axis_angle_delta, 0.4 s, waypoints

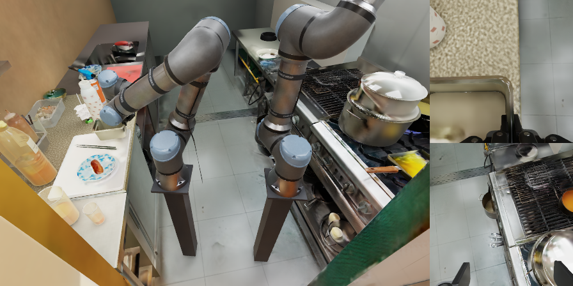R 377 -469 729, 48 0 -88, 2 -100 0, 88. L 247 539 121, 27 18 -94, 26 -96 -11, 8. Camera -593 0 800, 72 7 -69, 7 -100 -2

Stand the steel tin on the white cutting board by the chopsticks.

left position: 0.0 0.0 -0.8; rotation: 0.36 0.35 0.87 0.1; gripper: 0.0
